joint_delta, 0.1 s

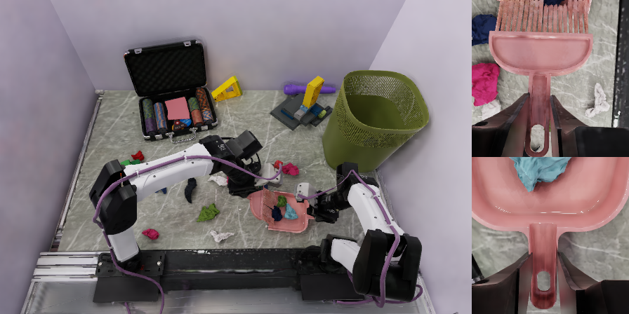R joints -10 62 31 -58 -25 -87, 144 -289 44, 8 42 -91, 98 -21 -1, 26. L joints -57 102 85 -50 19 34, 185 -48 146, -7 -50 -86, -99 10 2, 22. Camera -180 9 947, 52 -3 -85, -2 -100 3

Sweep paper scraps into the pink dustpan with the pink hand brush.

R501495504498499505474 L530403416538483432478
